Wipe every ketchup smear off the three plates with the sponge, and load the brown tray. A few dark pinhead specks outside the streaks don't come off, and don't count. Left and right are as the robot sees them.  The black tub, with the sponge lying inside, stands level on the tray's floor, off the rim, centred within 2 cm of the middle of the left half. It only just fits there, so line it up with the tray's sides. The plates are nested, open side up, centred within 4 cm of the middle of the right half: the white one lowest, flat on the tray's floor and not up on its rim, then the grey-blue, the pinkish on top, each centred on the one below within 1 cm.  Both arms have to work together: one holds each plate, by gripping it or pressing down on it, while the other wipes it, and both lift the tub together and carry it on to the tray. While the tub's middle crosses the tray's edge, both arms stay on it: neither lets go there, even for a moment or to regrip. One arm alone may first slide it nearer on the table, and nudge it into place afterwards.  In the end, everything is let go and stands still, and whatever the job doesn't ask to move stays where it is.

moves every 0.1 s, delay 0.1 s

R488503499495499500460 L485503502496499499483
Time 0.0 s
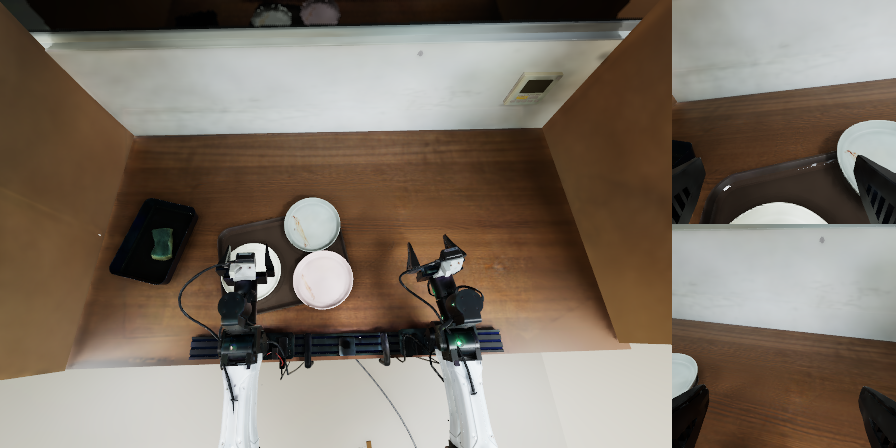C569 R562680308481504598598498519095 L443686306490512599599513508095

R477507499490498500460 L471506503492498497483
R472506499487500500461 L464506504490499496492
R488494501492505500479 L483495505495506497500
R491491502493508501490 L486489507496508498500
R487492503492508502500 L480489508495507499500
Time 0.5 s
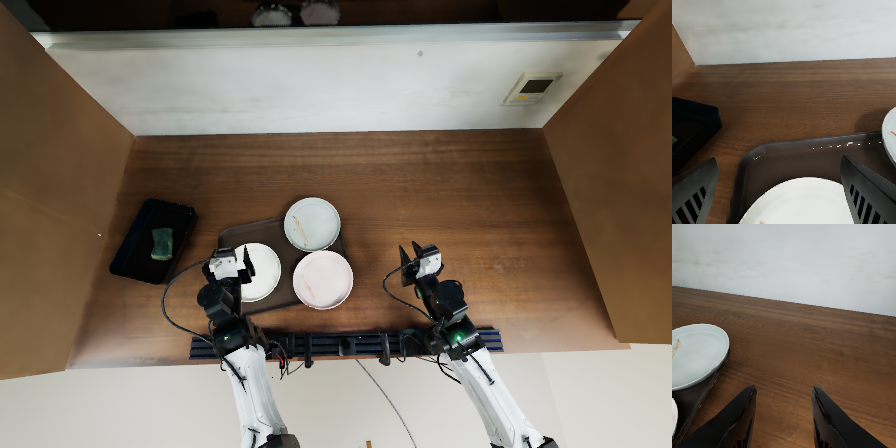C569 R550687307472522594596499528035 L428694306481529594598508517078

R479494502489506502500 L470491509493505499500
R489491504493508503500 L480490508497506501500
R487489504494507504500 L478489509497506501500
R481491503492506504500 L471491509496504501500
R473493502489504503500 L462491510494502501500
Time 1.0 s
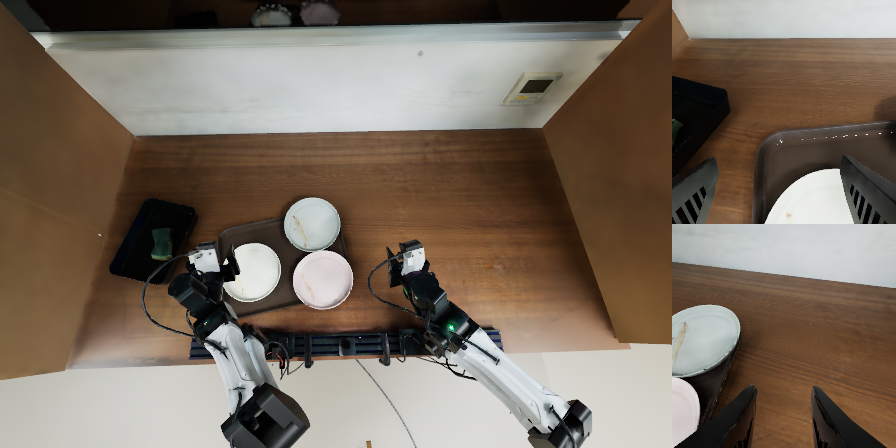C569 R541690306473537589596501529035 L417696308483542589598504517078

R481491503493505504500 L472492507496502502500
R480490504493505506500 L471492507495502502500
R476493503491504505500 L466493507494501501500
R468492503489502505500 L458496508492500500500
R475492503492502505500 L468494507495501501500
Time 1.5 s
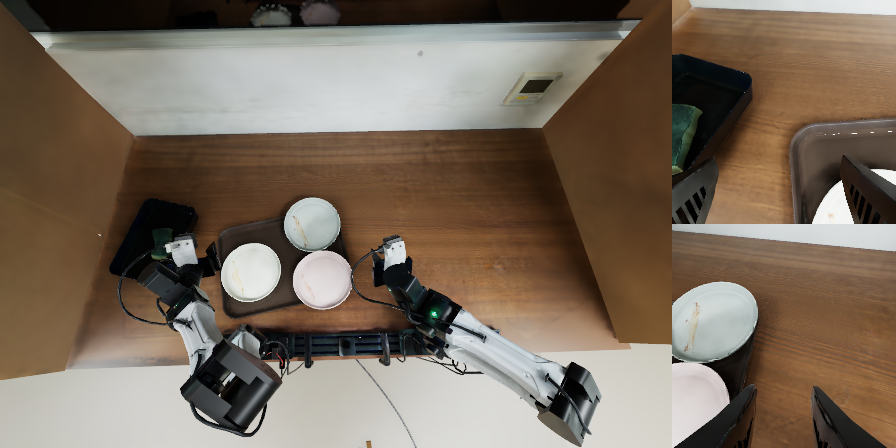C569 R529694305474555579596503529035 L402699310484556581598501519078

R473492502492502506500 L466494507494501502500
R468492501490501506500 L462496506493500501500
R462495500488500506500 L454497507491499501500
R469494500491500506500 L463497505494499502500
R468495500490500506500 L462497505493498502500
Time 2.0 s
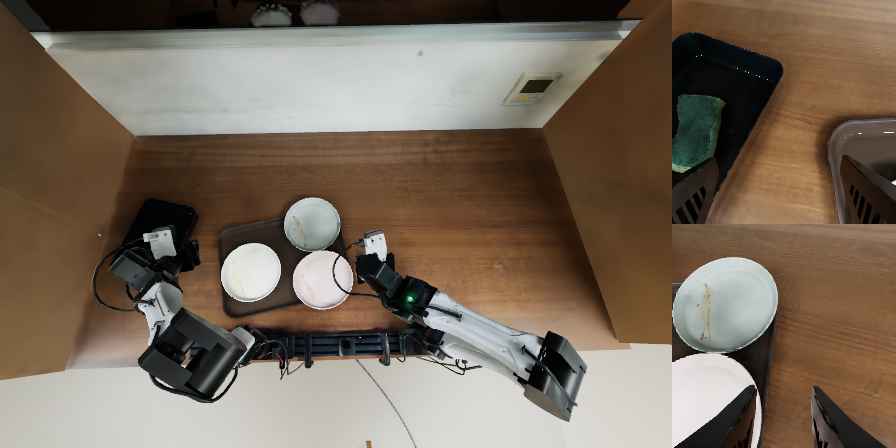C569 R520696305475566571596507527035 L390701312486566574598499520078

R465496499489499506500 L459499504491498501500
R459498499487499506500 L451501505490497500500
R467496498490499506500 L460499503493498502500
R466496498489499505500 L461499502492497502500
R464497498488498505500 L458500502491497501500
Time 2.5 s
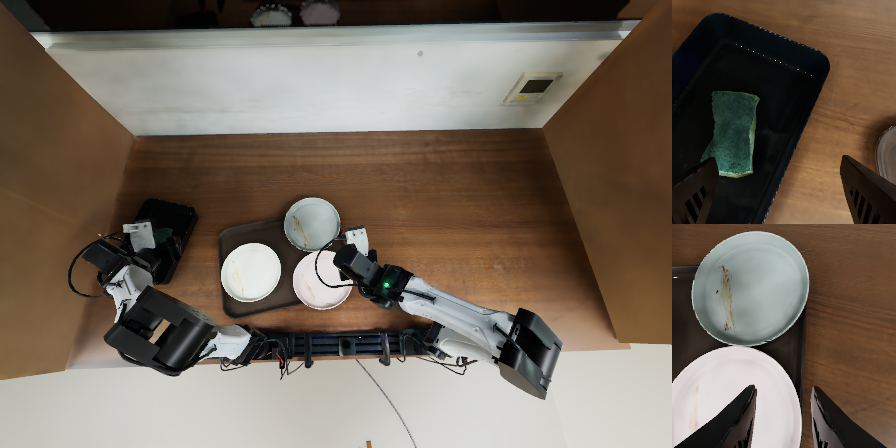C569 R509699304474577558596512527035 L375704314487576563597498523078

R458499499486498505500 L450502504489497500500
R466498498489499505500 L460502502492497501500
R462499496487498505500 L474499501496498503500
R457500496485498504500 L487496499499499503500
R456501497485498504500 L491495500
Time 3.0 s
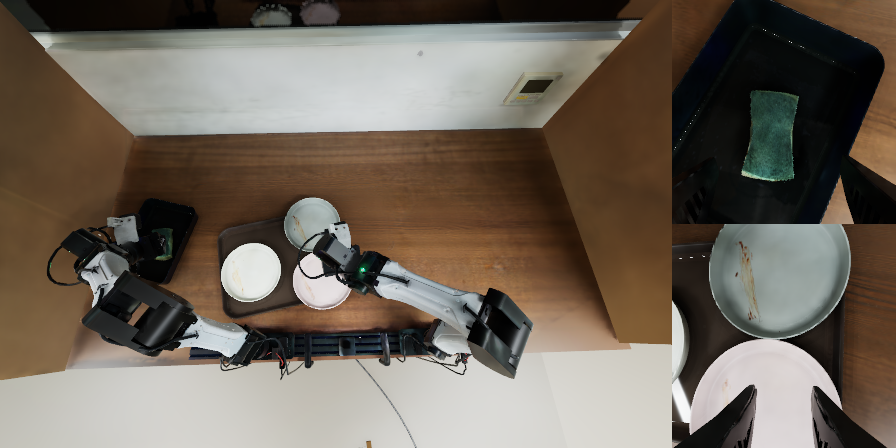C569 R498702304473586544595517526035 L364706315486582555597499526078

R454502495484498504500 L492495500
R452502494483497504500 L493495500
R454501495484498505500 L493495500
R454503494483497505500 L494497500
R455503493483498504500 L496499500
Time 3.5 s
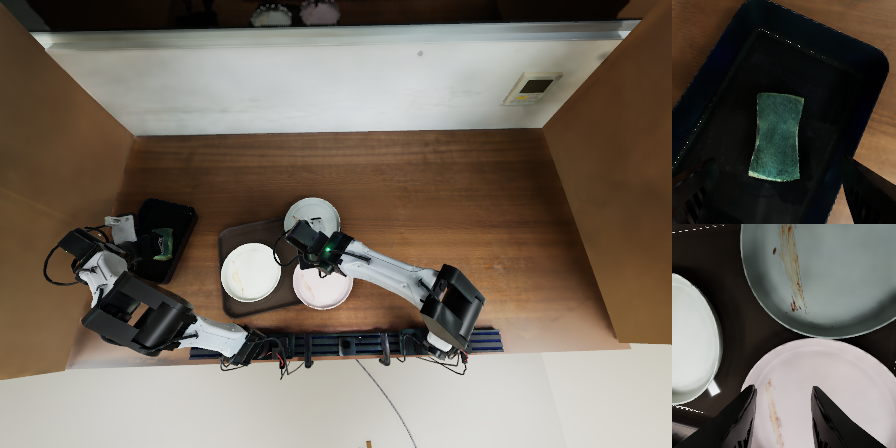C569 R483705304473593523595522524035 L363705315485582555597500526078

R456503494484498504500
R468500495489498504500
R472499495490498504500
R474498495491499504500
R473499496492499504500
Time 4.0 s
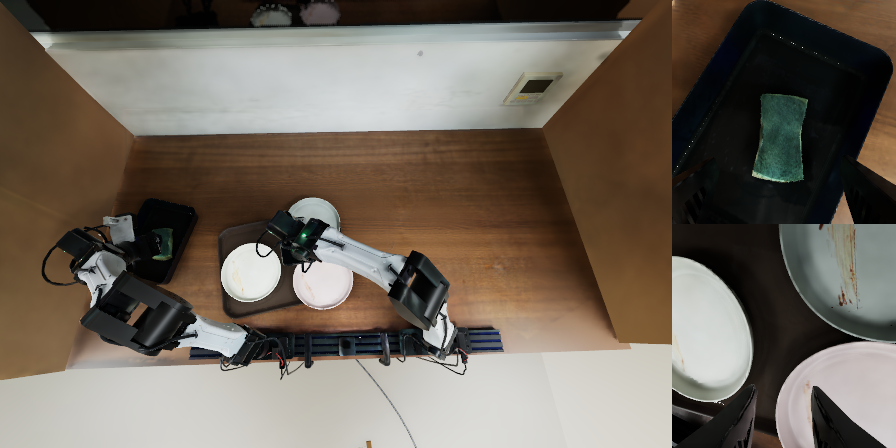C569 R470708303471596506594527522035 L362705315485582555597501526078

R478501496492499502500
R480500496494499502500
R481499497495499503500
R483499496495499503500
R484499496495499502500
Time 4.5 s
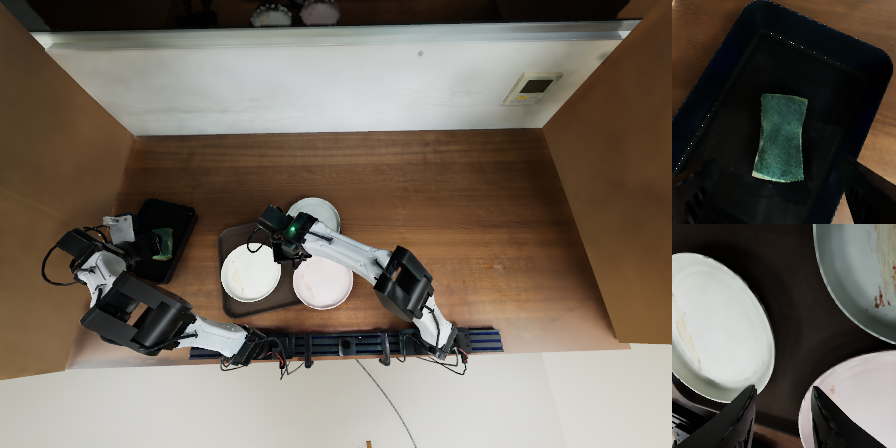C569 R465709303470595498593529520035 L362705315485582555597501526078

R484500497495499502500
R486499497496499502500
R489499497497500502500
R491498498
R492498498
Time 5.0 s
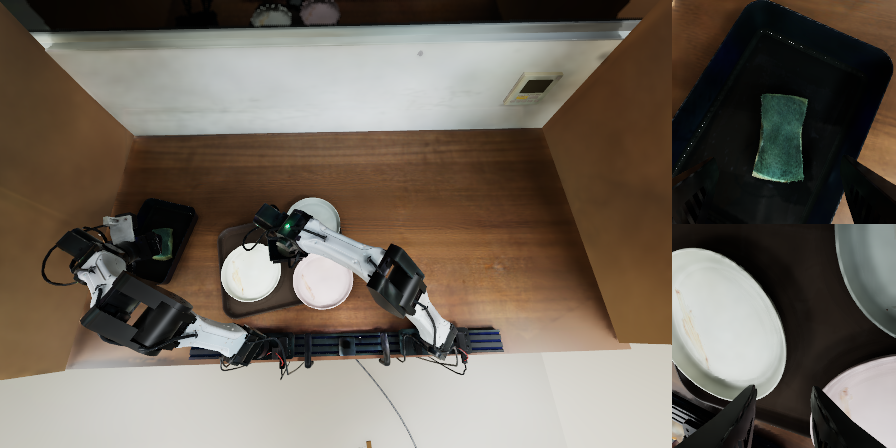C569 R463709302470595494593531519035 L362705315485582555597501526078

R493498498
R493499498
R495499498
R496500499
R498499500
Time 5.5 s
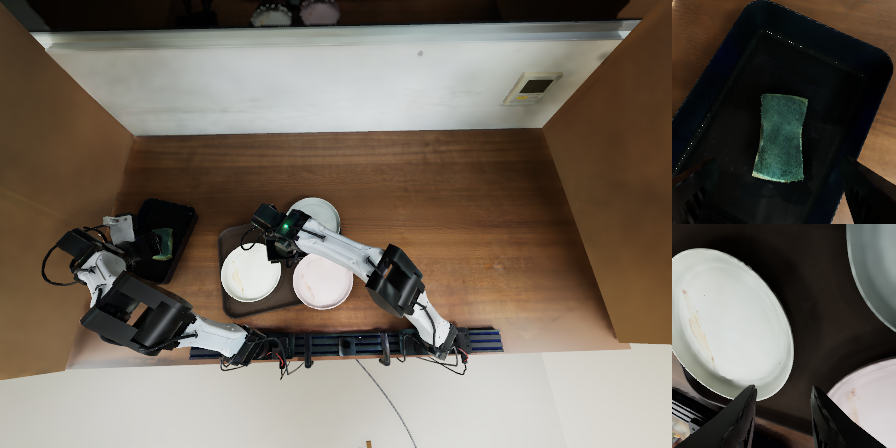C569 R461709302469595493593532519035 L362705315485582555597501526078

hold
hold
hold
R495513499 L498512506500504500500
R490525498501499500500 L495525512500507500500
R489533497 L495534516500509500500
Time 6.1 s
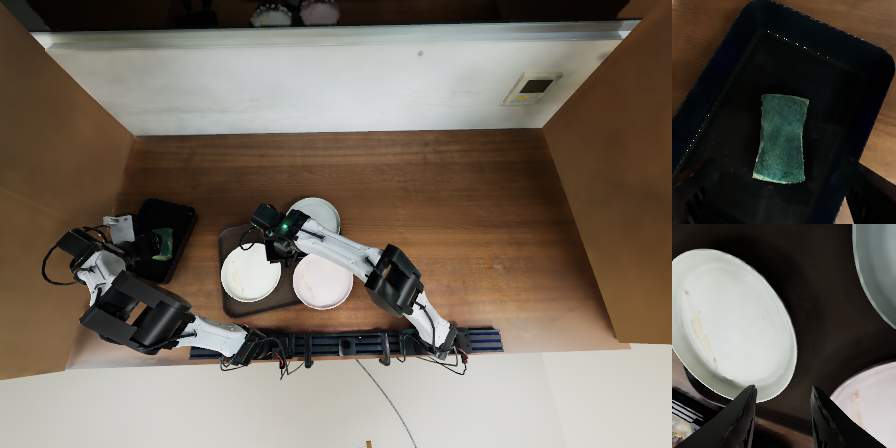C569 R459710302468594494592533519035 L361707315486582555597500525078

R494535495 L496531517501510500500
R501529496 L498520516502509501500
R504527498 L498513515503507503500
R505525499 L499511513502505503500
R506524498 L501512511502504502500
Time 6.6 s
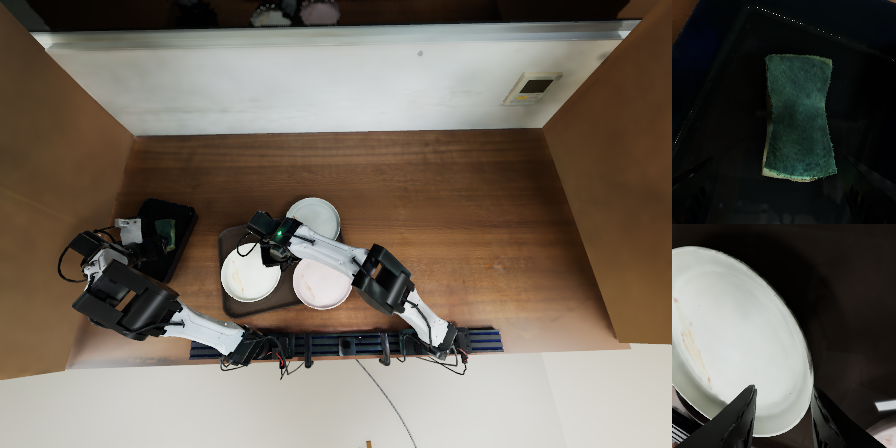C569 R455719302466594494592534520035 L358719319490583555598500518078

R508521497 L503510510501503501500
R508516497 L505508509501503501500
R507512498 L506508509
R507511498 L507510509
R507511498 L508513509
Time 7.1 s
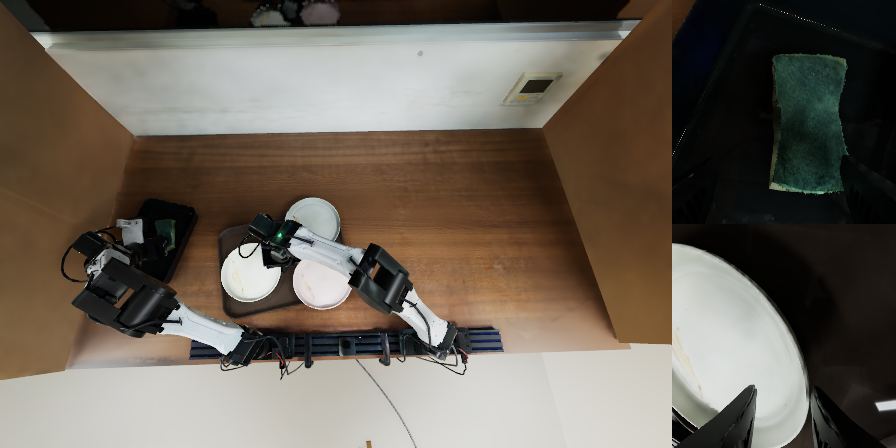C569 R455722301467594494592534520035 L357722320489582556599501517078

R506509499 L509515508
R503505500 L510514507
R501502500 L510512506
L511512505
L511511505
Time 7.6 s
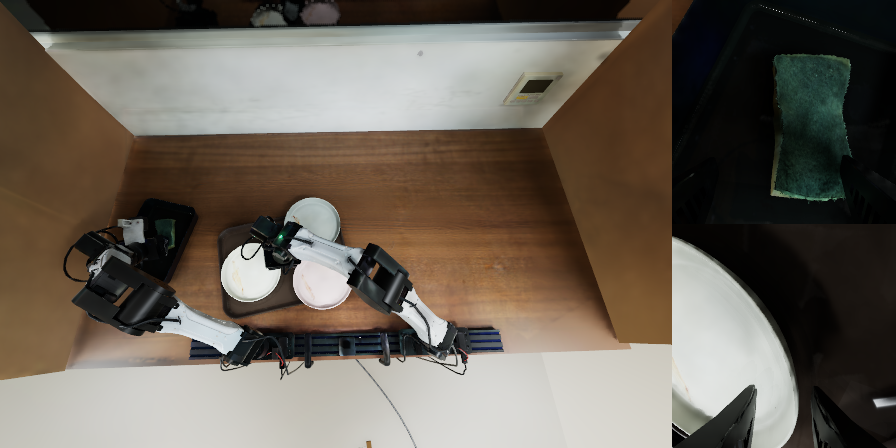C569 R456724301468595493592533520035 L356723321489581557599501517078

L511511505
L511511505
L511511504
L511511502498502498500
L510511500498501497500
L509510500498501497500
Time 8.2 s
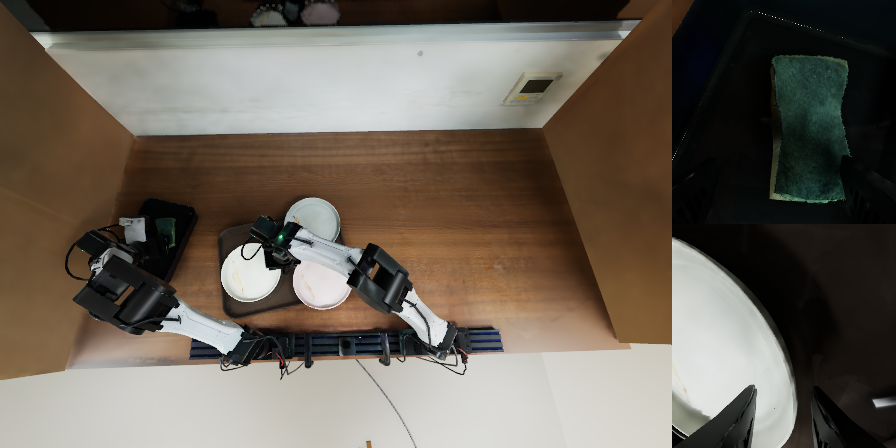C569 R456724301469595493593532520035 L357723322489581558599502515078

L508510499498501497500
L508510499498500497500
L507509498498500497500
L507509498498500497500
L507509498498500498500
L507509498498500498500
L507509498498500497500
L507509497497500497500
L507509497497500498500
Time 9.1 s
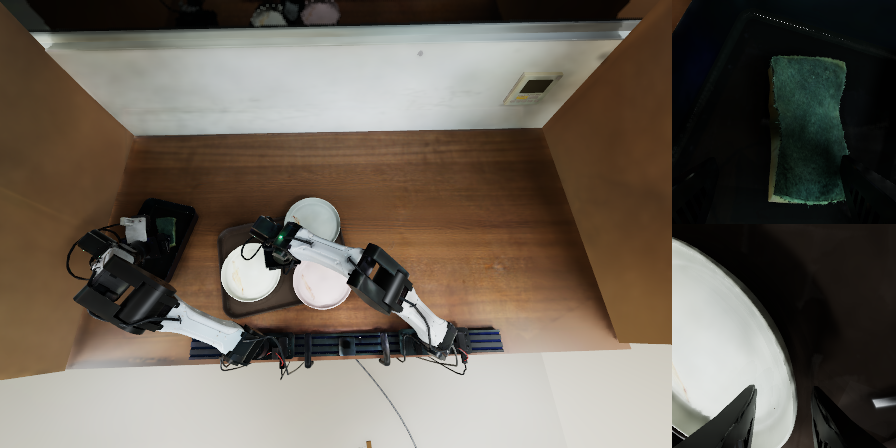C569 R456724301469595493593532520035 L357723323489580559599502515078

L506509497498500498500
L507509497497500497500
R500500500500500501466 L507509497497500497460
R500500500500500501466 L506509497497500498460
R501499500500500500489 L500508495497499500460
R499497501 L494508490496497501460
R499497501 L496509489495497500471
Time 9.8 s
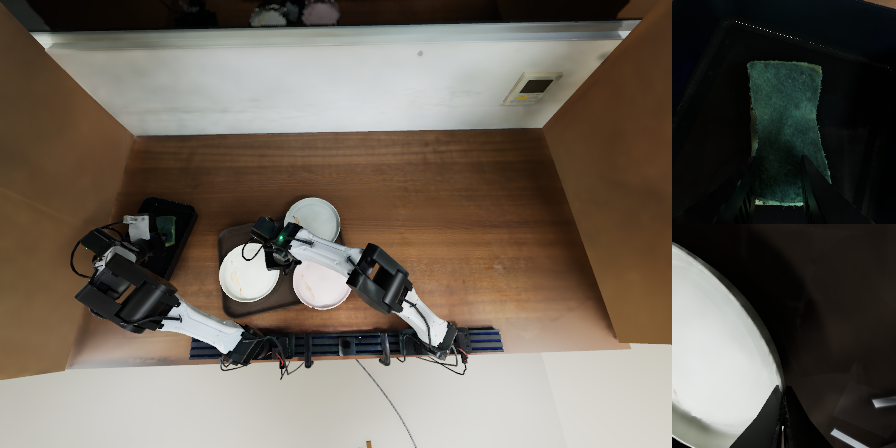C569 R457725301469595493593532520003 L360723325493579561599500512016

R499497501 L497510489494497499500
R499497501 L497509489495497500500
R499497501 L496509489495497500500
R499497501 L497509489495497500500
R499497501 L497508490495497500500
R499497501 L497508490495497500500
R499497500 L497508490495497500500
R499497501 L497508490495497500500
R499497501 L497501490495497500500
R499497501 L497493490495497500500
R499492502500498501499 L497479487495497500500
R498486503500497501499 L497465484497497501500
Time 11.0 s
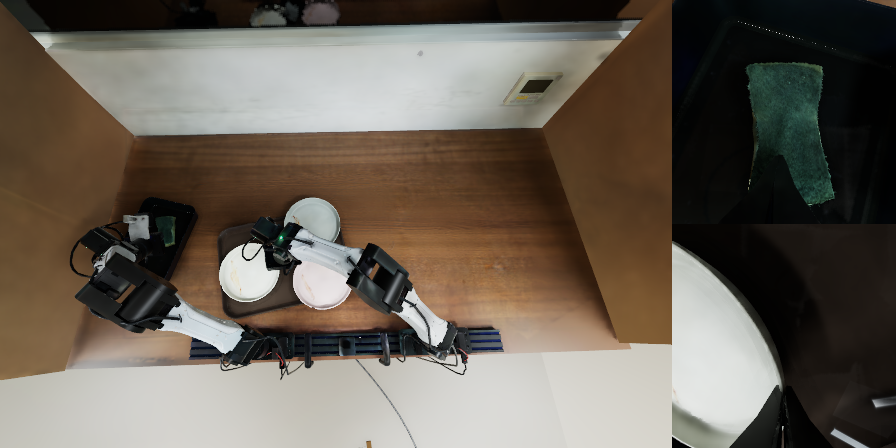C569 R457725301469595493593532520003 L360723324493580559599499512000

R496482505501495502499 L496453485499498503500
R492485509501491503499 L496442487502499505500
R492491511501487504499 L494432488506499508500
R493498513500484504499 L491423490509500511500
R497505509499488502499 L500429489511505511500
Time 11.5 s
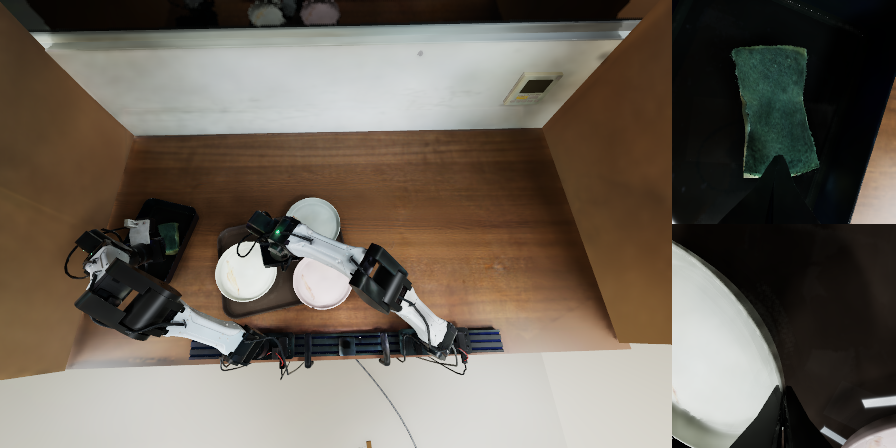C569 R456719302469595492591532528003 L366717315499588548599493515000

R498506505499492501499 L511441485511511510500
R497504502499495502499 L517453485511514509500
R497502501499497502499 L522460485512515508500
R497503501499498502499 L524461486513516508500
R497502501 L526461485513516508500
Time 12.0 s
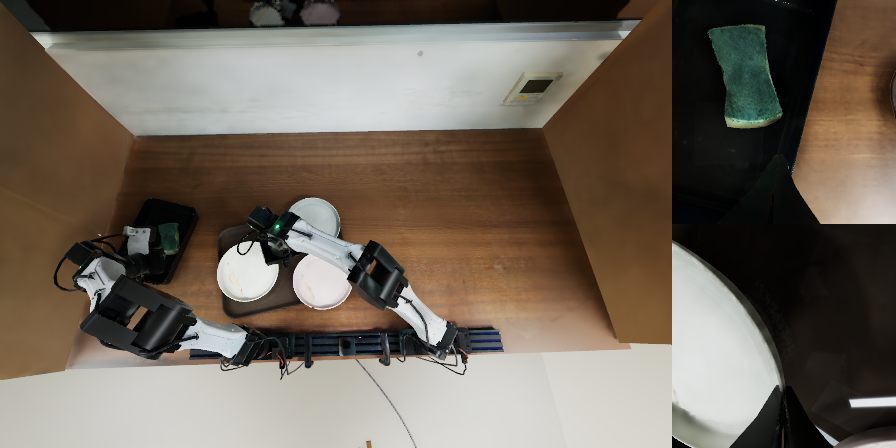C569 R456720304470595489588531535003 L375710305504588548600494504000

R497503501 L514462494513512509500
R498502502 L514464494513512509500
R499501502 L519467491513512508500
R499500502 L525468485513513507500
L514467494513510509500
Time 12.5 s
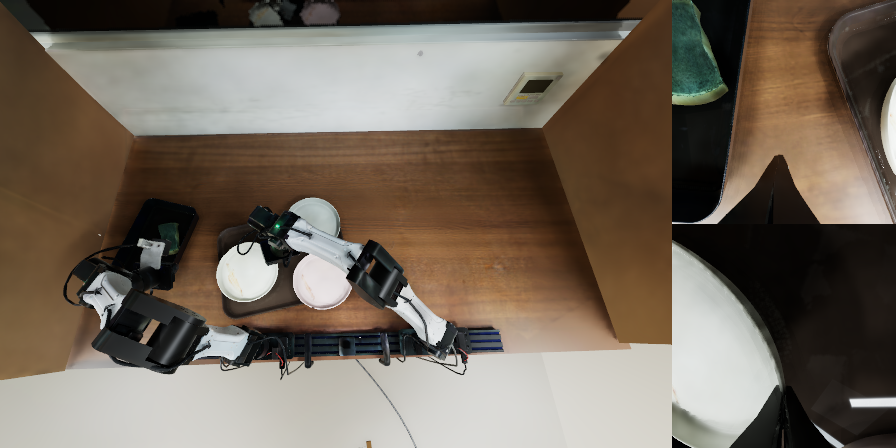C569 R456721304469594488588533535003 L388708295513587547599491488000

L513468494513511509500
L518470491513511508500
L522471487513512508500
L513471494513510510500
L508473498513509510500
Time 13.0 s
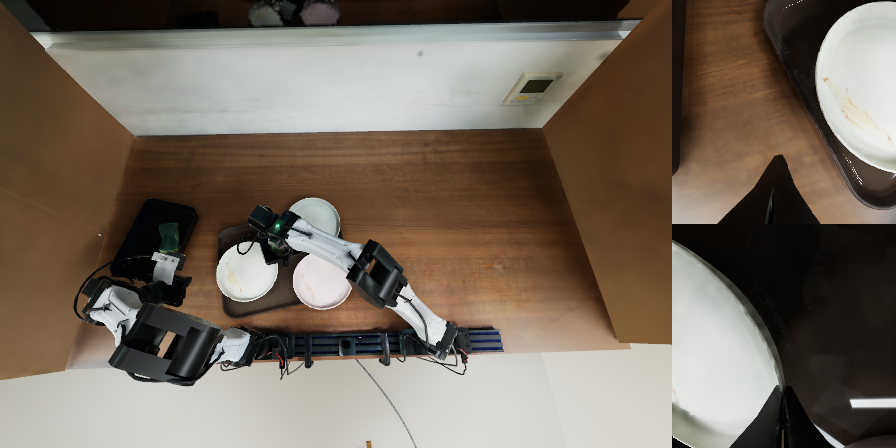C569 R455721304469594488587533535003 L400706286522586546596490473000

L507475498513507509500
L507476498512506508500
L504476500512505509500
L501477503512504509500
L500477504511503509500
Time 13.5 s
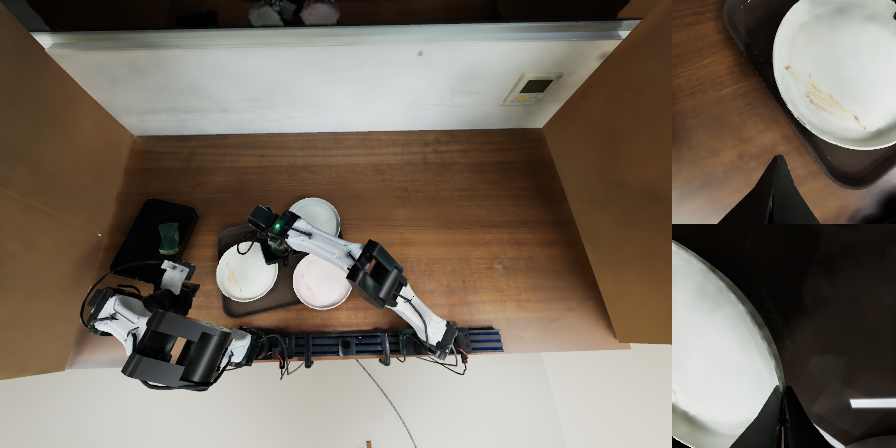C569 R455721304469594488587533535003 L406705281526585546593490465000

L499478504511502508500
L498478504511501508500
L497479504511501508500
L498479505511501508500
L496479507510500508500
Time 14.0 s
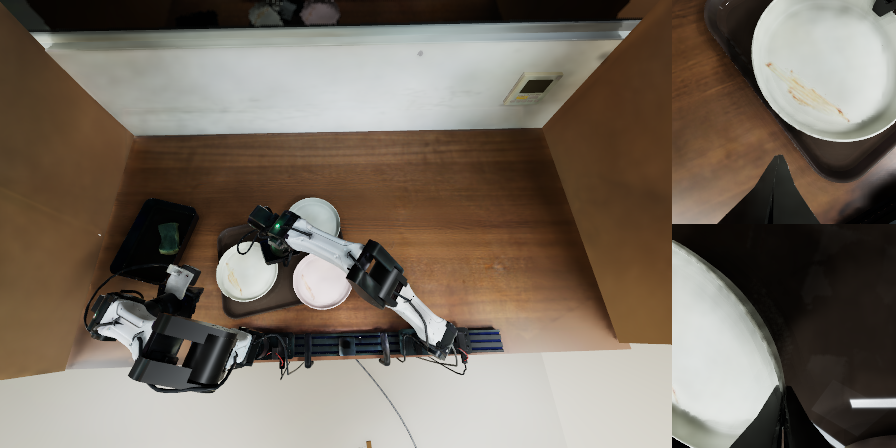C569 R455721304469594488587533535003 L409705279528585545591491460000

L493479508510499508500
L491480509510498508500
L491480509510498507500
L491480509510498507500
L491480509510498507500
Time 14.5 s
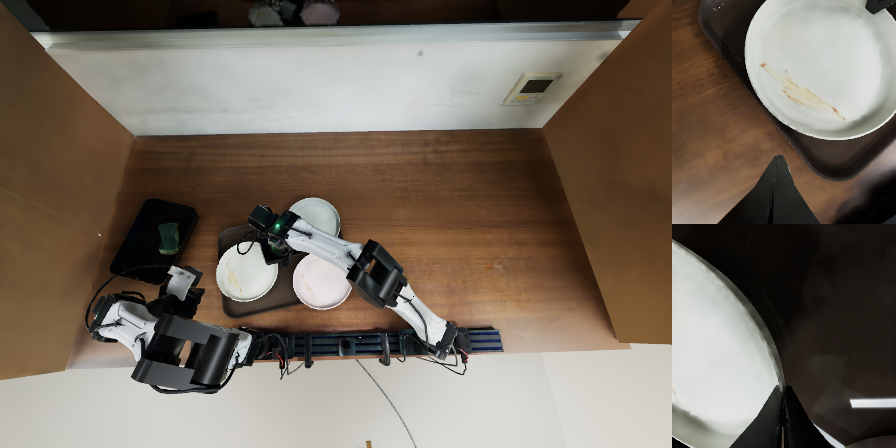C569 R455721304469594488587533535003 L410704278528585546591492459000

L492482509509498506500
L493486508507499504500
L494490506504499503500
L495494504502499502500
L497497501
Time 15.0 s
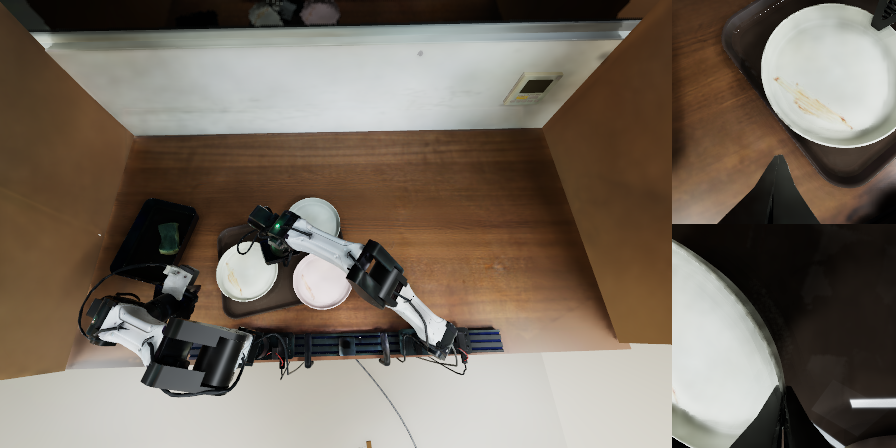C569 R455721304469594488587533535003 L409700280523582552592499460000

L498499500
hold
hold
L488501510500496501540
L477502521500491500540
L471503528500488498540
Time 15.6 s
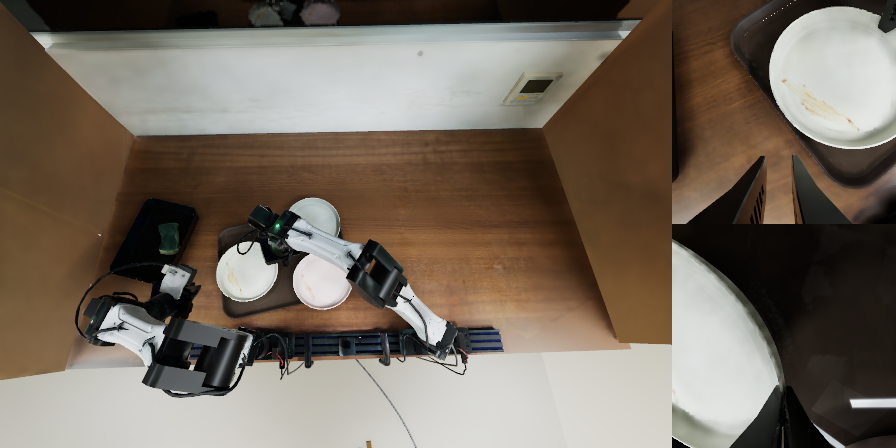C569 R455721304469594488587533535003 L405699282519582554593503462028

L483505522499490494531
L484506523498488493520
L479506527499487495506
L473507532499486495500
L483508522498488494500
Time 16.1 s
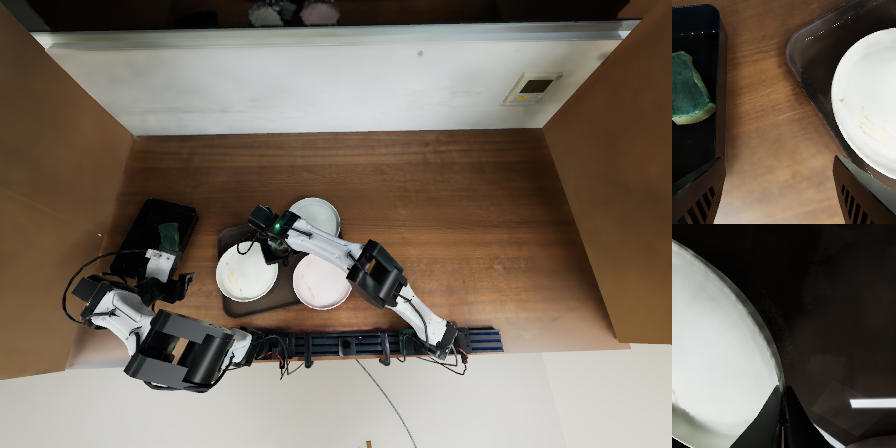C569 R455721304469594488587533535003 L394699292510581558597506475069

L483509521497488494500
L478509524497487495500
L471510530497486496500
L481511521496488495500
L481511520496488495500
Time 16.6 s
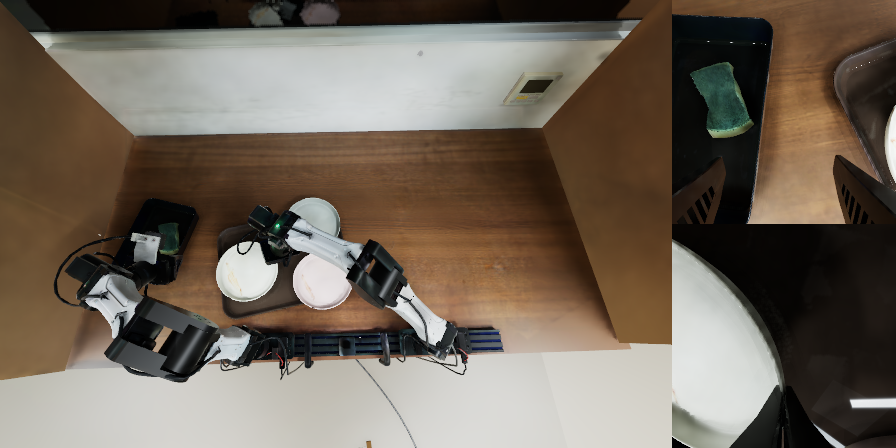C569 R455721304469594488587533535003 L384699303503580560599504489069

L476511524496487496500
L472511528497486497500
L480512521496488497500
L483512517496489496500
L484511516496490497500
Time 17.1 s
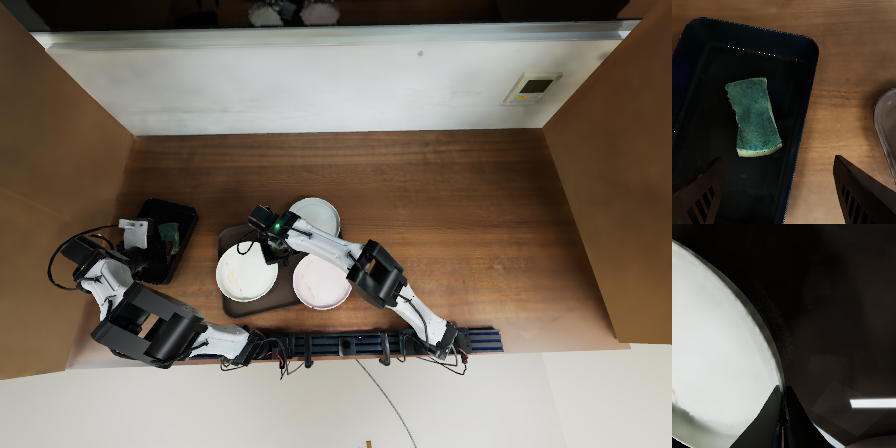C569 R455721304469594488587533535003 L374700313497580559600502504069

L484511517497491498500
L487512515497492498500
L490512512497493498500
L492512510497495499500
L493511510497495499500
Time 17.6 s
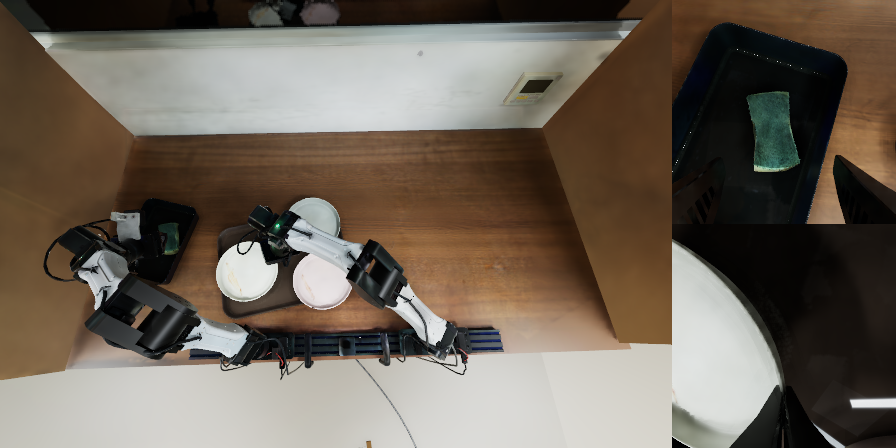C569 R455721304469594488587533535003 L369701317493580559599501512069

L493510510497496499500
L493511510497496499500
L493511509497496499500
L495511508497497499500
L498511506497498500500
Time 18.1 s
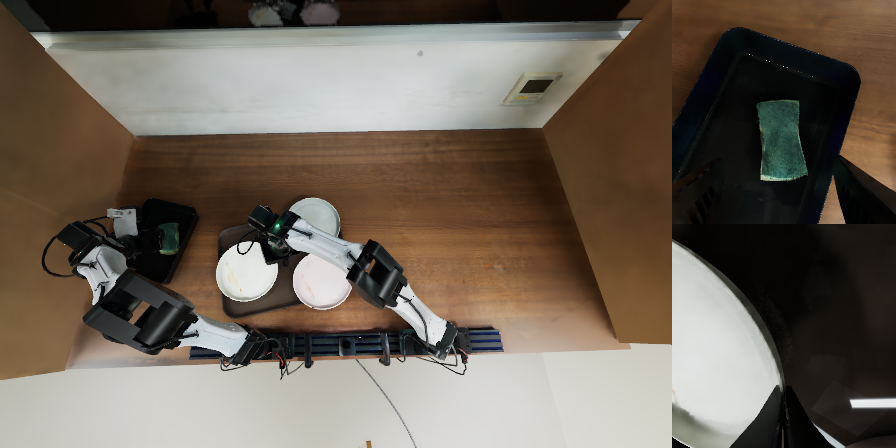C569 R455721304469594488587533535003 L366701320491580559599500516069

L499511505497499500500
L500511504497499500500
L501511504497499500500
L501511504497499500500
L501510502497500499500
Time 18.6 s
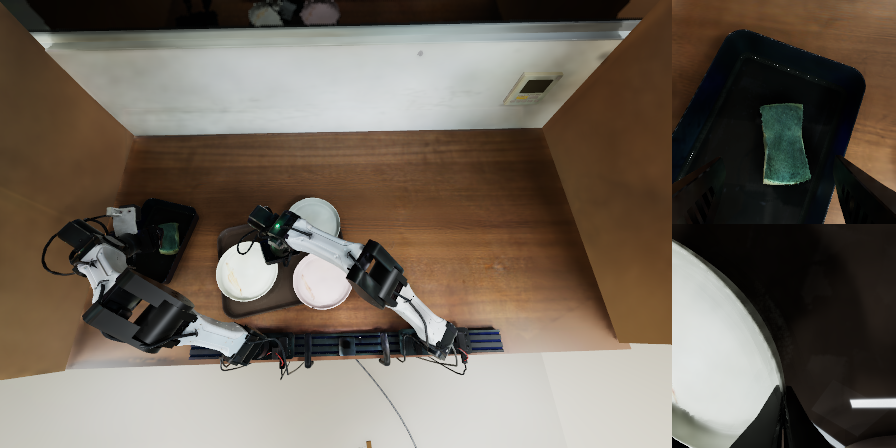C569 R455721304469594488587533535003 L365702321489581558599501517069

L500508500
L500504499
hold
hold
hold
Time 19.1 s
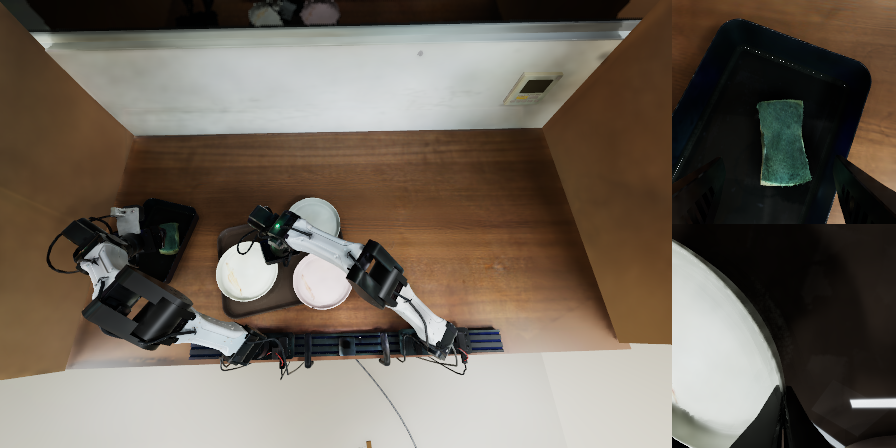C569 R455721304469594488587533535003 L365704321490582556599500517069

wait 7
L499512505500499500500
L497525510500498500500
L497538512500497499500
L502547507497495496500
L505543501496495495500
L505537498497496495500
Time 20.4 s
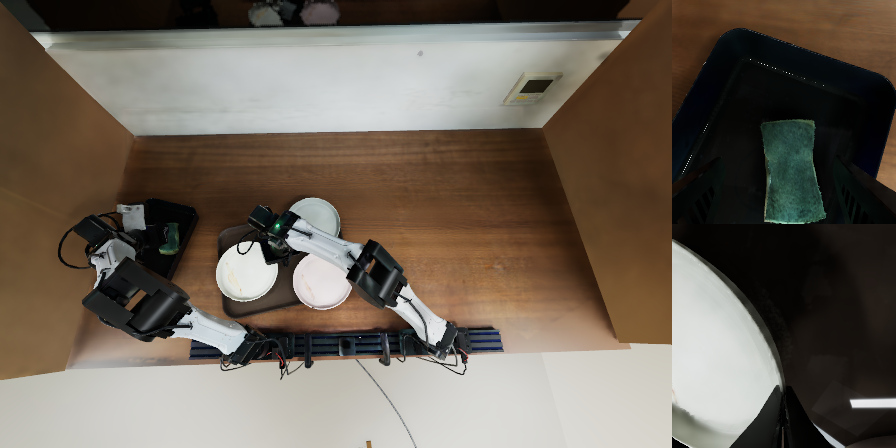C569 R455721304469594488587533535003 L363712327487580558598503518069

L503532497497497496500
L504531496497497496500
L505527495497498497500
L506524495497498497500
L506523495497498497500
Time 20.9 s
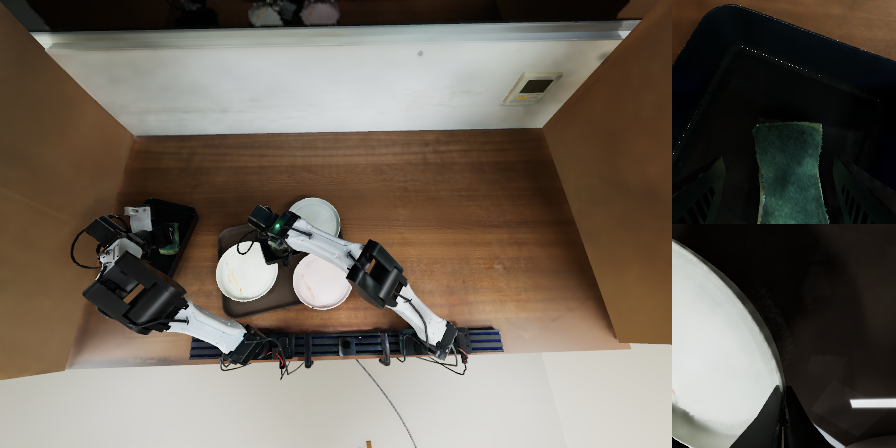C569 R455721304469594488587533535003 L362717328486580558598503520069

L506524495497498497500
L506525495497499496500
L506525495497499496500
L505523495498499497500
L505518495498499498500
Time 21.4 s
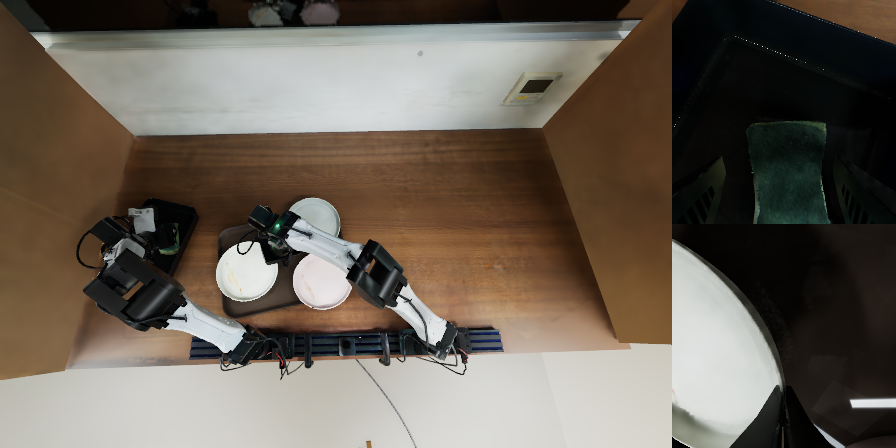C569 R455721304469594488587533535003 L362722329487581557598502520069

L506516494498499497500
L507516494498499497500
L507516494498499497500
L507516494498499497500
L507516494498499497500
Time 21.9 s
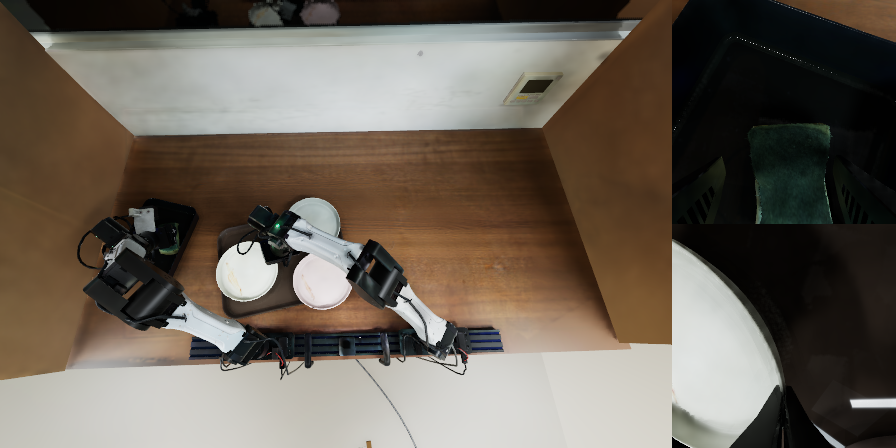C569 R455721304469594488587533535003 L362722329486581557598503520069

L506513495498499497500
L503507497
L500502499
hold
hold
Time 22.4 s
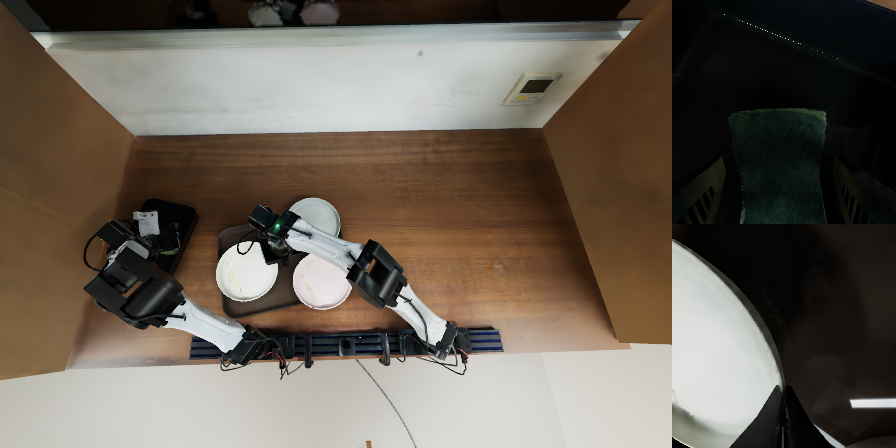C569 R455721304469594488587533535003 L364726327488582556598500520069

L500500499500499500460
L500500499500500500460
L500500499500500500460
L500499500500500500460
L500499500500500500460
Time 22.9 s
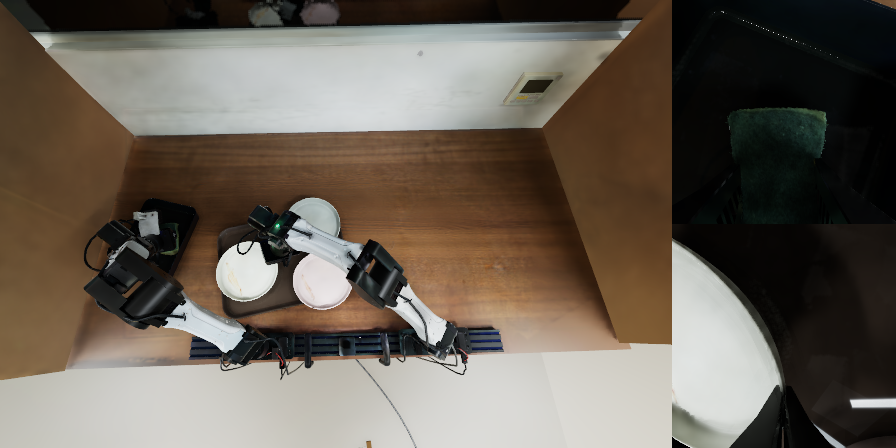C569 R455721304469594488587533535003 L364726327488582556598500521041

L500499500500500500460
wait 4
L500492500
L500484500
L500463495
L500441491
L501425486503500505490
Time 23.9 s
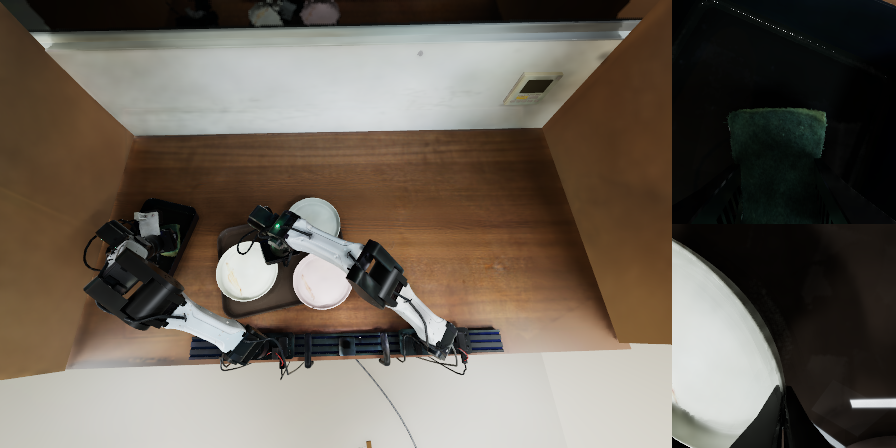C569 R455721304469594488587533535003 L367724325492585553598496521041

L501416484506501508490
L507433478506507508490
L513454475506513508490
L516473477505516506490
L525485474504517504490
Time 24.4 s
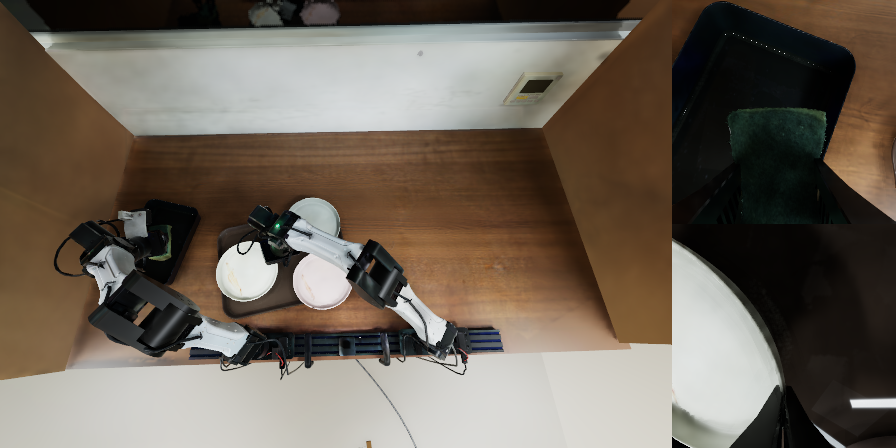C569 R455721304469594488587533535003 L373704315494584553599498515041

L528488473504517503490
L531486471505518504490
L520484482506514505490
L520485482506514505490
L525488478505515504490
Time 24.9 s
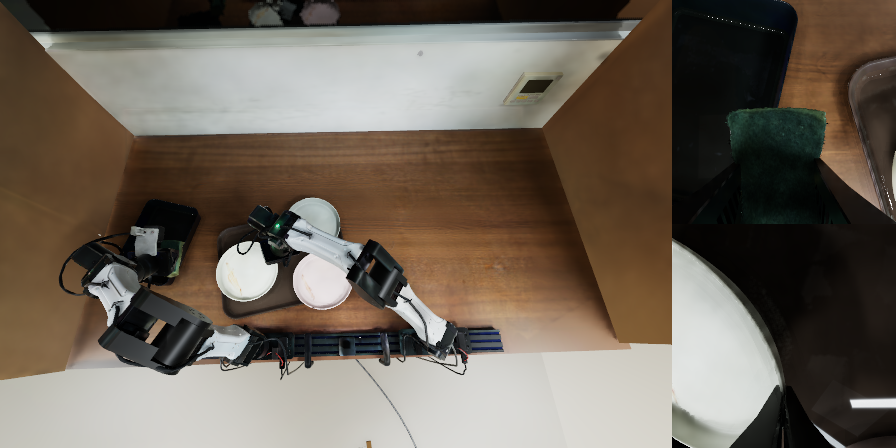C569 R455721304469594488587533535003 L383703305503584554600498498041

L530489472505516503490
L520488482505514504490
L520488482506514505490
L524489478506515504490
L528490474505515504490
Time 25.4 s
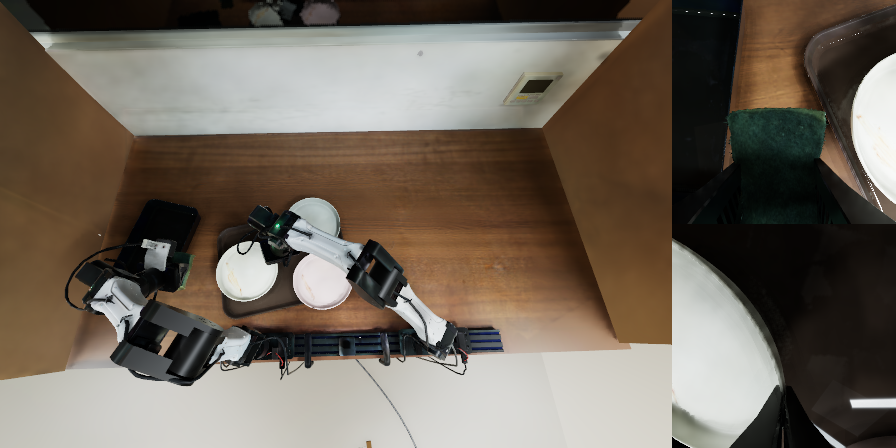C569 R455721304469594488587533535003 L395702293513584552598495483041

L519489483506513506490
L517490486506512505490
L516491487506511504490
L515492487506510504490
L512492490506509504490
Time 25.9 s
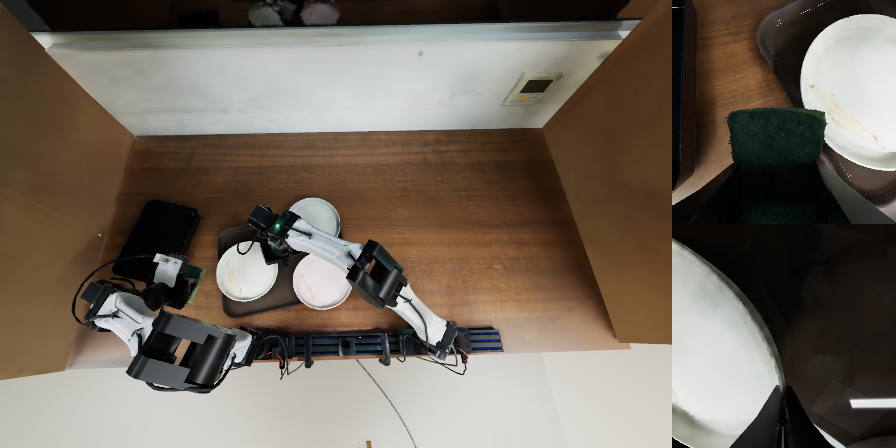C569 R455721304469594488587533535003 L402701285519584551595496471041

L510492492505507504490
L509493494505506503490
L508493495505505503490
L507493495505504502490
L508493495504504502490
